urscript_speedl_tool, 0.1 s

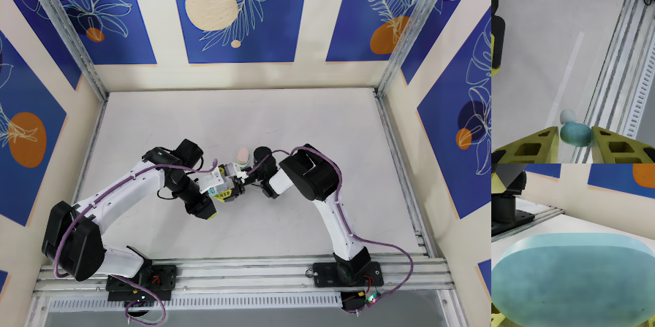R -112 882 441, -94 2 -34, -34 -20 92, 58. L -106 823 334, 52 83 -22, 36 -44 -82, 19. Camera 961, -1 86 52, 100 1 0

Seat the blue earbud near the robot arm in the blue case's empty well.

speedl(in_tool([0.000, 0.000, 0.000, 0.00, 0.00, 0.00]), a=5) # right
rq_move(206) # right
speedl(in_tool([0.033, -0.052, -0.044, 0.10, 0.04, -0.69]), a=5) # left
rq_move(213) # left
